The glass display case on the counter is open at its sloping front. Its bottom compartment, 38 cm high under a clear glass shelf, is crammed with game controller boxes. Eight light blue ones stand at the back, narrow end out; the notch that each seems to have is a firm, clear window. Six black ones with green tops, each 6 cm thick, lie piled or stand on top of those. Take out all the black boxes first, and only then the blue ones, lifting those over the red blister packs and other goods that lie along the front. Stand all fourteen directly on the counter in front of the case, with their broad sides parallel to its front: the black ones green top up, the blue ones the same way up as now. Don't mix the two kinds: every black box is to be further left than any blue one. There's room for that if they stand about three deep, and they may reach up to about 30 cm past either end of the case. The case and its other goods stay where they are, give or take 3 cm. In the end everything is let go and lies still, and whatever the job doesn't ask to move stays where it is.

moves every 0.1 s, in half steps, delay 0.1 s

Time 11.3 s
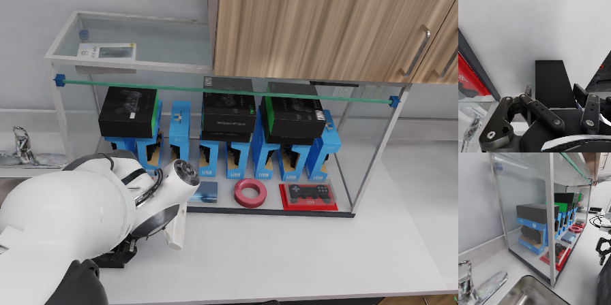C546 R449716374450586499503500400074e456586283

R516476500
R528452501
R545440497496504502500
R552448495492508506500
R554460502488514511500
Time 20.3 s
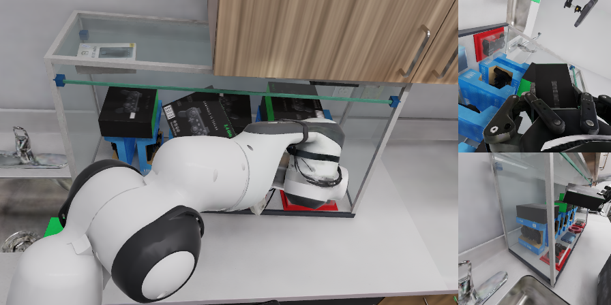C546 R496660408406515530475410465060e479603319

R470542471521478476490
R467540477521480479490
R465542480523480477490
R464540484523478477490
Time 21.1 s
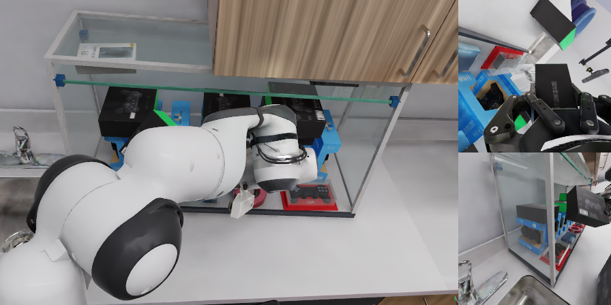C546 R482678399408539508467439428060e472599317

R461542495521478479490
R461542495523478480490
R463544497523478480490
R463546497523478480490
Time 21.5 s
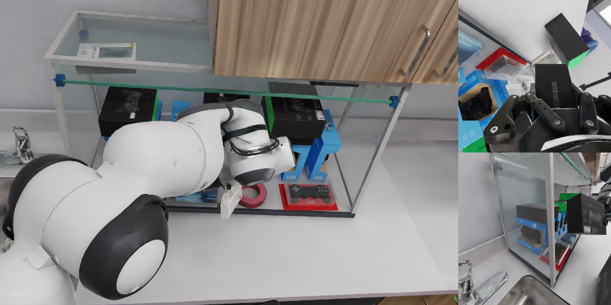C546 R473687398415552501473457414060e467596315

R460544497523476480490
R459548498523476480490
R460550500523478480490
R459552498523480480490
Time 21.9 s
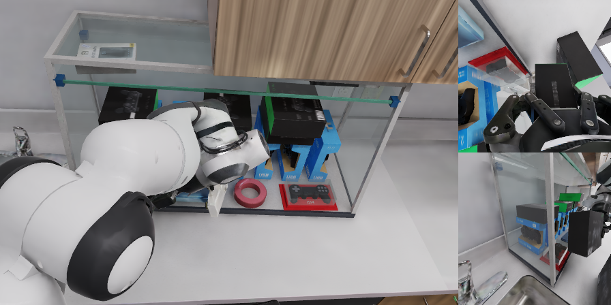C546 R465696398423564496484476404060e462594312

R460552497523480480490
R460554494520480480490
R463552494517484483490
R480532496509492492490
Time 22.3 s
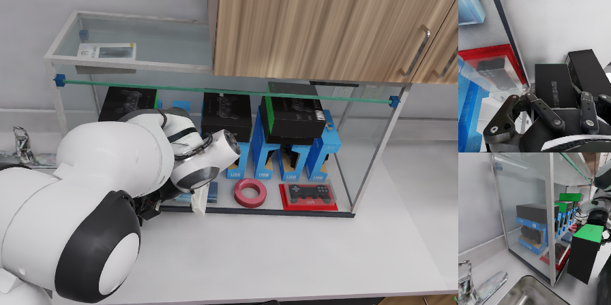C546 R456708397434575496497493400060e458592309

R487526494507496495490
R488524495508496497490
R483534493507496495490
R484524497504496496490
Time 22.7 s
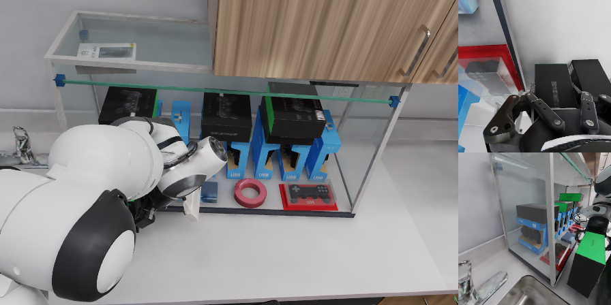C546 R453714396437578498502498400060e457592309

R496516502
R499514501
R500518500
R500516503
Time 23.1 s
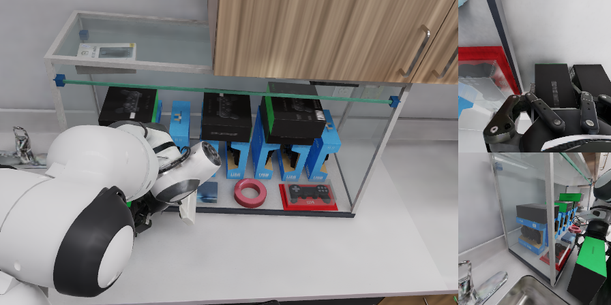C546 R452718395439579497503499400060e457592310

R499514504
R499514501
R499510501
R500506503501500501514
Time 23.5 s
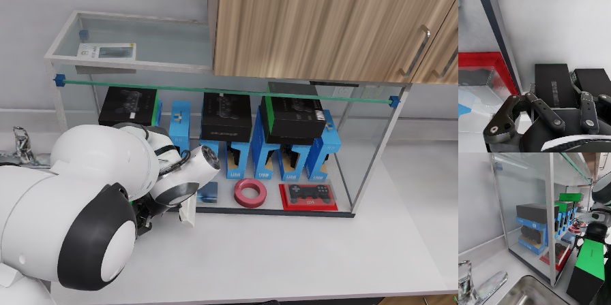C546 R451721395439579498503499400060e457593311

R500506503501500501514
R500506503500500500514
R500504503500500500509
hold
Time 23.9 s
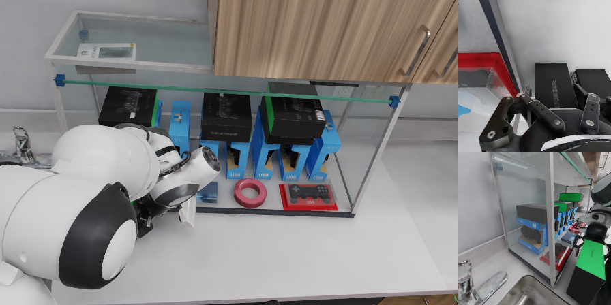C546 R451721395438579498504500400074e457593312

hold
hold
hold
hold
hold
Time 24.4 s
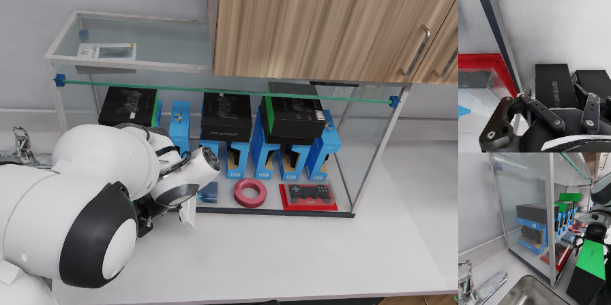C546 R451722395438579498503500400074e457593312

R516478500
R534458501
R551446497496504502500
R553452494493508505500
R548458497486512509500
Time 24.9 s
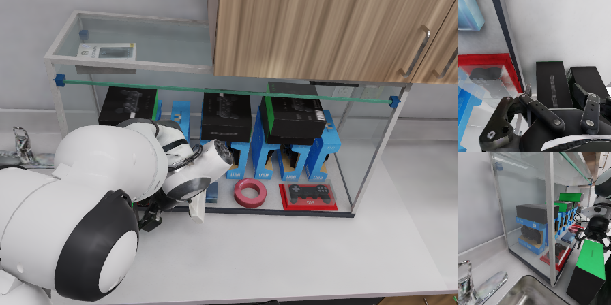C546 R459714396437578499501499400074e458592310

R546454503482518514500
R533454514480520517508
R519458517478524518508
R506464521477524520506
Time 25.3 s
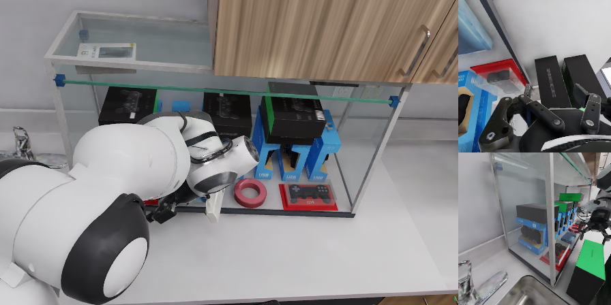C546 R467705397429571499487486402079e462594311

R501466523477524520500
R499470523477522520500
R494472524477522520500
R492472525477522520500
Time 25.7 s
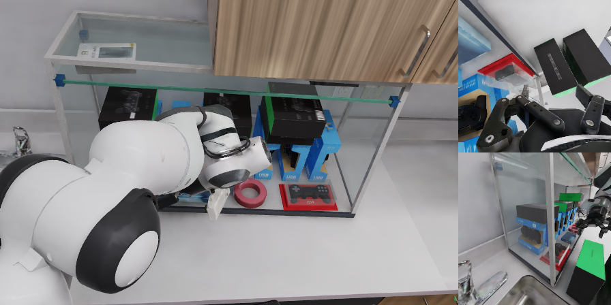C546 R467698402420560502473467409082e464596316

R492472525479522521500
R490472526479522521500
R489474528476522521500
R488474529476522521500
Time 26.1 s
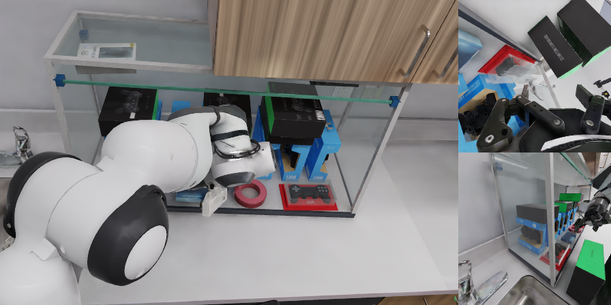C546 R465693408412548507465448422082e467599320

R488474529476520521500
R488474529476520521500
R488474529477520523500
R488474532477520523500
